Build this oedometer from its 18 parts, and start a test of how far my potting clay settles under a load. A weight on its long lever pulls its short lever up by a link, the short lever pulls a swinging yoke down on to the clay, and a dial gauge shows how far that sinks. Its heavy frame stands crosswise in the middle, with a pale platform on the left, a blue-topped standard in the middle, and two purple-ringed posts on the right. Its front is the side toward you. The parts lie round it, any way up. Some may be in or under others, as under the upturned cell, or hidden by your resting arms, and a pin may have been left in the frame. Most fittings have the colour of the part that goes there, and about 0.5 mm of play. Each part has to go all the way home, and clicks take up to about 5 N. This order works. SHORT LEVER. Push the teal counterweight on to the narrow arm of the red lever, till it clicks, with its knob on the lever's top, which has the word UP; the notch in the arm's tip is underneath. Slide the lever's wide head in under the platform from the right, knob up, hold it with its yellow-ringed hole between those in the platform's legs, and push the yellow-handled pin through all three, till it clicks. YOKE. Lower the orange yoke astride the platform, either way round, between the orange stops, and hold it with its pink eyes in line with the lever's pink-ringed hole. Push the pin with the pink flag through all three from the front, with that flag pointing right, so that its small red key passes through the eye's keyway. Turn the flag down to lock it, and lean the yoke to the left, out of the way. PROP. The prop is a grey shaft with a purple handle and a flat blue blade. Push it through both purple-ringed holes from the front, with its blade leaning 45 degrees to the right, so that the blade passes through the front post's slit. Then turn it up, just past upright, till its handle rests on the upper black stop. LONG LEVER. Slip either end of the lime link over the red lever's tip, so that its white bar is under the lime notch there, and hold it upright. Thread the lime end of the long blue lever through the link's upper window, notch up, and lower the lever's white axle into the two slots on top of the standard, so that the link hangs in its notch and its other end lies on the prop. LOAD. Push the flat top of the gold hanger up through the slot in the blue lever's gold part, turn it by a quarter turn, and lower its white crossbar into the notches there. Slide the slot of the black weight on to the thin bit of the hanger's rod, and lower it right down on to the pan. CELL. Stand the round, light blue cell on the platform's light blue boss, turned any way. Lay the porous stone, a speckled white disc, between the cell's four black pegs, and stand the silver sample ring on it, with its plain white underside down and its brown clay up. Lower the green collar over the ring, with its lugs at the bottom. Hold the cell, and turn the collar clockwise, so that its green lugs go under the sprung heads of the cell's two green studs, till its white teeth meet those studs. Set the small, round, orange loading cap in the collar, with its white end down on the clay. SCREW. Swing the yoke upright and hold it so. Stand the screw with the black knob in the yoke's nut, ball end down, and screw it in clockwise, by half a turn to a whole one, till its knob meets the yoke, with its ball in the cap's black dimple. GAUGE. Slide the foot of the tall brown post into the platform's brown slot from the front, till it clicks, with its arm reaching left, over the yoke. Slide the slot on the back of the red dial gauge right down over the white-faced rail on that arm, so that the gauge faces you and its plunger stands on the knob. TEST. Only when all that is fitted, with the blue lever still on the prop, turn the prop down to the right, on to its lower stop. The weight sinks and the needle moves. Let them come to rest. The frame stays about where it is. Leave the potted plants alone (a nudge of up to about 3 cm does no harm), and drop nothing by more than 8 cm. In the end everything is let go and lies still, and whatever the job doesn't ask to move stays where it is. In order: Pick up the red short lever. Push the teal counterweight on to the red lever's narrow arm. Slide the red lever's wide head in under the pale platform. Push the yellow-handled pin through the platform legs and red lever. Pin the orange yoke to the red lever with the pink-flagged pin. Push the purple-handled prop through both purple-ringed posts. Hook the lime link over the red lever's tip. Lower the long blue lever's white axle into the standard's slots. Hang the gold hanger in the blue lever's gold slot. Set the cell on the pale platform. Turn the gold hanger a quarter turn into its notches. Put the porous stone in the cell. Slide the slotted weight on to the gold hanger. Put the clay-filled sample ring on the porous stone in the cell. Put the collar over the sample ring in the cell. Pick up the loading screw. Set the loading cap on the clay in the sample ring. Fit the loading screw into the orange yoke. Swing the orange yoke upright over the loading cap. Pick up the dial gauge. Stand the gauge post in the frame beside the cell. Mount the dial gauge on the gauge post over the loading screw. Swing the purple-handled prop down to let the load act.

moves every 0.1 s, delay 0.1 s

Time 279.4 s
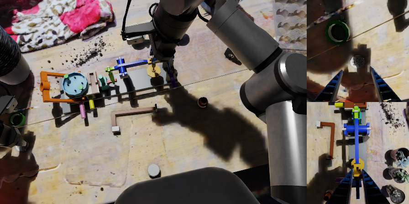C572 R499675340472596494479500598019e557614293 L391701280499600501599501483060e385605223

L501517498
L500511497
L500509499
L499510499
